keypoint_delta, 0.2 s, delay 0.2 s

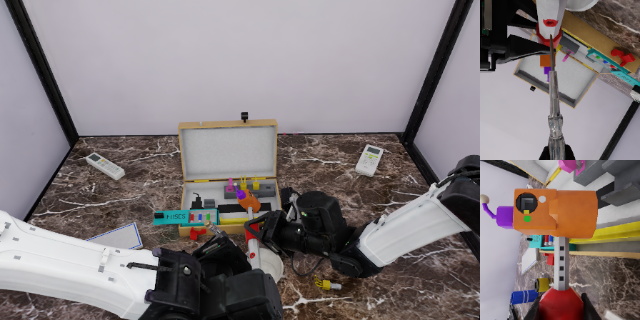R 23 586 454, -77 40 50, 50 86 9, 30. L -40 489 357, 6 31 95, -83 54 -12, 13. Camera 663, -1 65 76, 100 1 0

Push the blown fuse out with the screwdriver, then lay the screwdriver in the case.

R504502497506510502493489500 L509513499510477508491492502
